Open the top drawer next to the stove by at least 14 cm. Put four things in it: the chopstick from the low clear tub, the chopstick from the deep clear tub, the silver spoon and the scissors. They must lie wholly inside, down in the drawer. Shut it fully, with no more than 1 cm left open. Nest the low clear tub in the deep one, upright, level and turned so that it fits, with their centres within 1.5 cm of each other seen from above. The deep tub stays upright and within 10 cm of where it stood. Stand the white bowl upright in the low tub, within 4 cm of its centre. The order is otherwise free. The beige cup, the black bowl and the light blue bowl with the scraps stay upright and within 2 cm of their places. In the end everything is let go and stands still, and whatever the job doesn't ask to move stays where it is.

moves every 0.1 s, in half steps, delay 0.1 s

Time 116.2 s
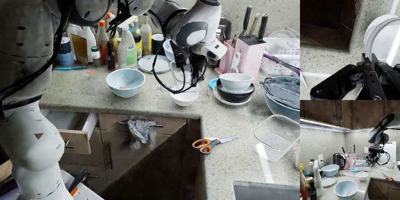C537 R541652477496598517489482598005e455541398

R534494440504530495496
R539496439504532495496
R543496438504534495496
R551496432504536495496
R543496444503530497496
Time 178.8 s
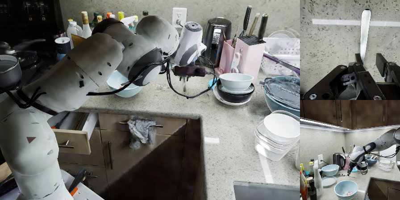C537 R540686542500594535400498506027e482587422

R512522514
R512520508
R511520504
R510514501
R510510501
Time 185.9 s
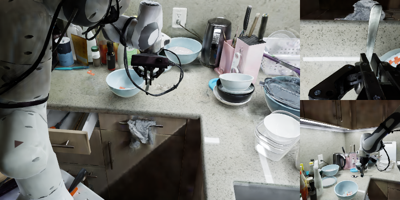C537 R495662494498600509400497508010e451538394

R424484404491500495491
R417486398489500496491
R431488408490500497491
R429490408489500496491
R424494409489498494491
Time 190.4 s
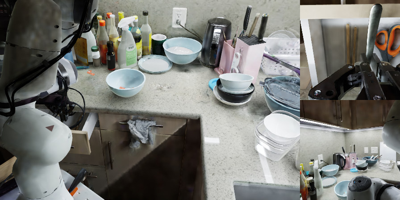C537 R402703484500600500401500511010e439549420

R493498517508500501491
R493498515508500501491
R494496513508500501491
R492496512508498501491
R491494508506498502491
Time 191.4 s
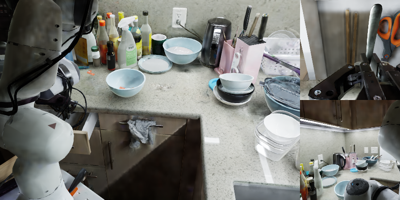C537 R403705490501600505401500511010e438552424

R494490492
R497490491
R499492489
R501492490
R504490493
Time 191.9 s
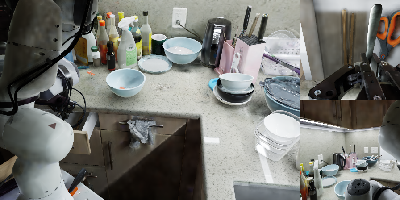C537 R401705490499600506401499511010e438552424

R506490496
R504492499
R503494499
hold
hold
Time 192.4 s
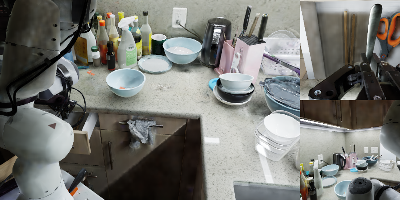C537 R402704489500600507401499511010e437550423

hold
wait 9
R499524508514502502491
R500546515528502505491
R500564513527502507491
R497572503519500506491
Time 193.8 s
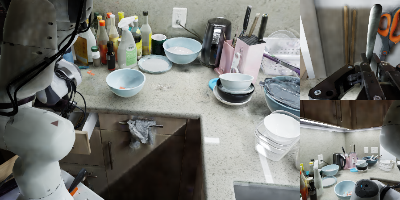C537 R402706490500599515401498511010e434551424

R495570509513500506491
R495554517508500502491
R495546522
R496542520
R498538514
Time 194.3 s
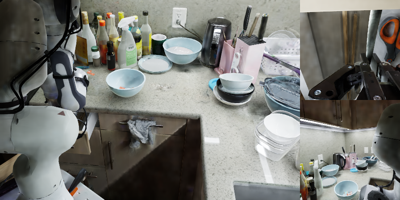C537 R402715489499597522401496512010e424558431

R501536511
R499534508
R499534508
R499532508
R501528511
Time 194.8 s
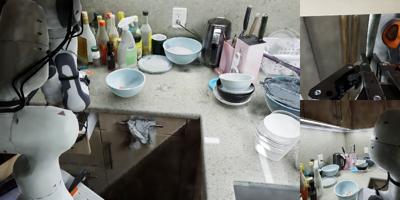C537 R402719490498597522401495512010e424561434

R503522511
R503518509
R501514509
R501512509
R502510507
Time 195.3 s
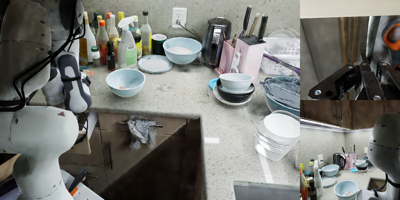C537 R401721490498597522401495511010e425563436

R503508505
R501506503
hold
hold
hold
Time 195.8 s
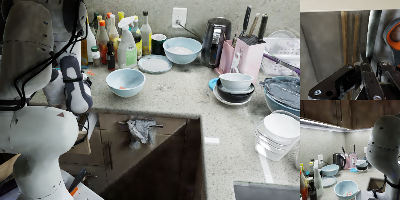C537 R402722491497597522401495511010e427565437

hold
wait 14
R501498498500500500514
R501498498500500500513
R501496496500500500513
R501496496500500500505
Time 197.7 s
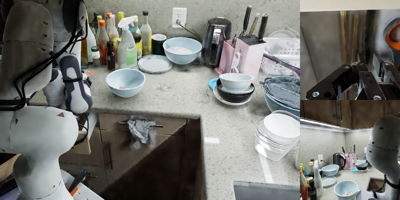C537 R402722491497597522401495511020e426565437

R501496498
R501496498
R497474489496500499500
R499448483494500500500
R495418477490502499500e504420434
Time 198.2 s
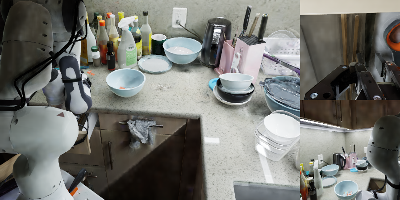C537 R402722490498598521401495512023e427564435

R499408470490500499500
R505378453486500498500
R514356437480500496500
R516350411477500495478
R517354388475498494478
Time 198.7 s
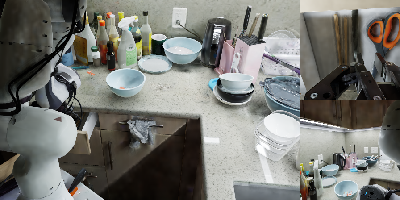C537 R398706487498599513401496515021e430551424

R515398375481496494480
R516438373485496493490
R514470378489496494500
R514484412492498498500
R510488423496498499500
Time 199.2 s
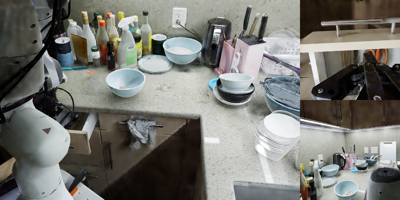C537 R397692465499600500401499513000e428536402

R507490431498498499500
R503492425500496500500
R504490447
R506510456504496499500
R508530463505498497500
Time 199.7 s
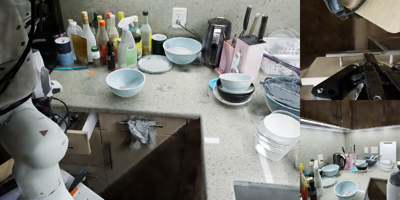C537 R396692448499600493401500512000e421533394

R502538469
R491560482502502507500
R479580493501504511500
R473568504500504513500e548554620
R474582510498506512500e529570633
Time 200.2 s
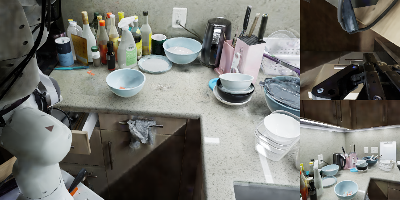C537 R400699441504600496400504509000e425535399

R475594519499506510500
R478600529499506508500
R480604536500504506500
R484582550501504504500
R488560563503504505500
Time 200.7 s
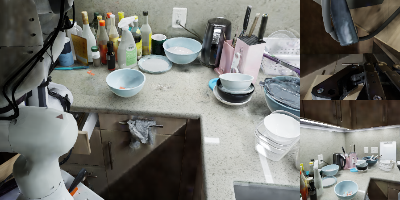C537 R398713441502600496401502510000e426545417

R489536572504502506500
R493520575508502507500
R497512583511502506500
R499510590513500504500
R499510601516500503500
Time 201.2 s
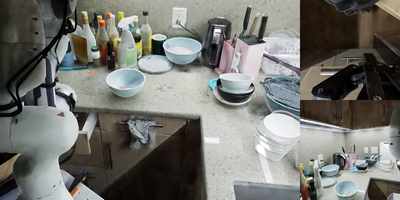C537 R399717451502600499401502511000e424551425

R500510618520502502500
R502510633522502503500
R503508642524502504500e497538537
R502508644524502504500
R504508644524500504500
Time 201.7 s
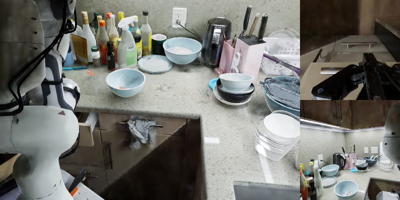C537 R400718465503600509401502510000e423554427

R502506637520500504500
R503506629516500503500
R500506599511500504500
R499506588509500505500
R498506579507500504500
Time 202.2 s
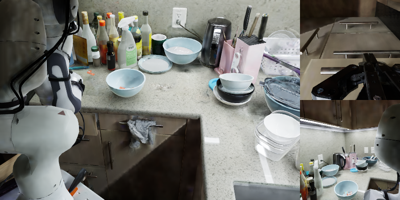C537 R402718482504598518401502511000e423558431

R500506573505500504500
R497506562
R498506560
R499506556
R499506554
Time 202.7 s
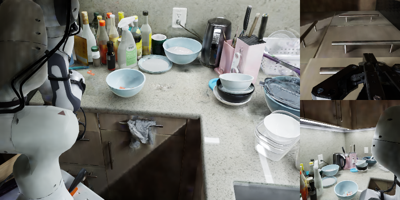C537 R402718489504598520401502511000e423559432

R500506552
R500506552505500504500
R500506552
R500506552
R500506546
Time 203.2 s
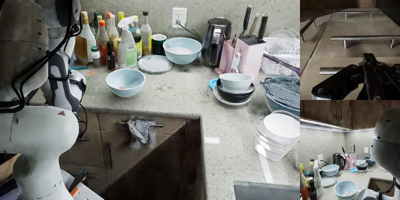C537 R402718493504598521401501511000e424560433

R499506542
R499506537
R499504537
R499504537
R499504537
R499504537
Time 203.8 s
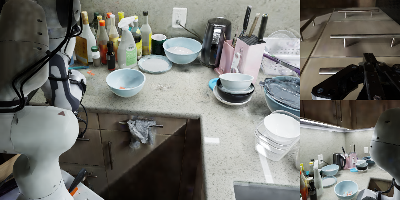C537 R402718494503598521401501511000e424561434

R499500535
R499498535
R499496535
R500494534
R502494534
R498488508501500503500
R494482479
R492474453497500503500
R490464427495500503500
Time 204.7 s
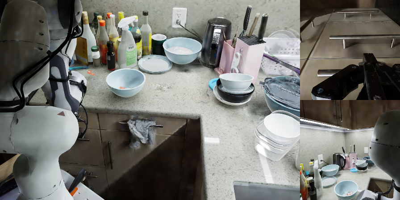C537 R402719494503598520401501511000e424561434

R491446411491500503540
R492430401489500503540
R498410409487500502540
R510398417485500500540
R521392423486500498540
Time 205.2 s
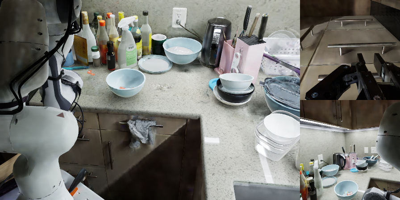C537 R399712486500599516401498511024e426554427

R524392424484498497540
R527394423484498497540
R526398424485496495539
R525428435489496494530
R524458445494496492522
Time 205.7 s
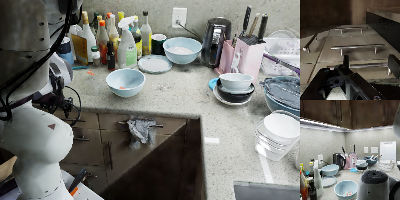C537 R399694480497600507401496512067e433542411

R522482452496498492513
R517496461496500494500
R514500469496500494500
R513500473
R511498478
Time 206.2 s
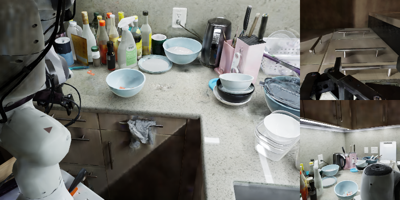C537 R401691476499600505401498511085e431538405

R507494485
R504494493
R503496499
hold
hold
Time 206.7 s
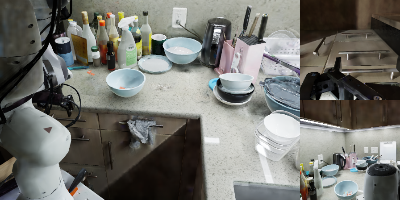C537 R402690473501600505401500511085e429537403

R497502503
R497502503
R497502503
R497502503
R497502503
R497502503
R497502503
R497502503
R497502503
R497502503
R497502503
R497504501
R497504501
R498504499
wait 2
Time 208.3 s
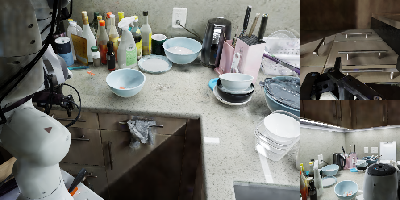C537 R402690473501600505401500511085e430537403

hold
hold
hold
hold
hold
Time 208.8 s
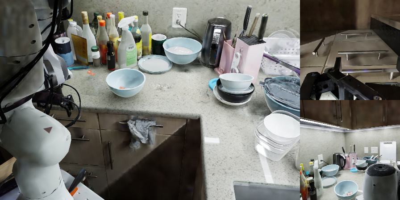C537 R402690473500600505401500511085e430537403

hold
hold
hold
hold
hold
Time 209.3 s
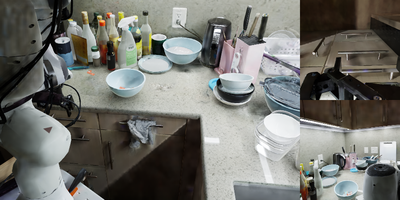C537 R402690473500600505401500511085e430537403

hold
hold
hold
hold
hold
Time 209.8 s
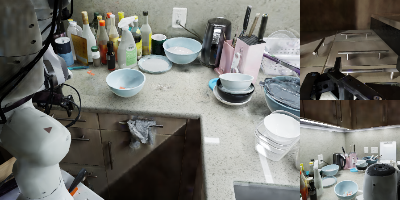C537 R402690473500600505401500511085e430537403

done
